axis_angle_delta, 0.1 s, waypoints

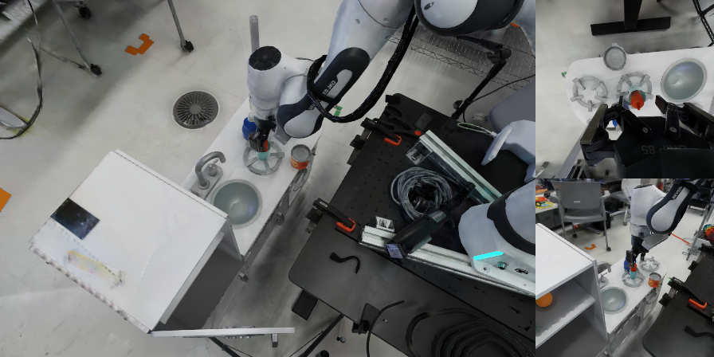R 591 -5 132, -3 0 -100, 2 100 0, 72. Camera 296 435 1062, 22 -33 -92, -83 -56 0

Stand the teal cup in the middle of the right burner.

position: 1.5 0.3 -5.2; rotation: 0.10 -0.93 0.36 1.7; gripper: 7.1
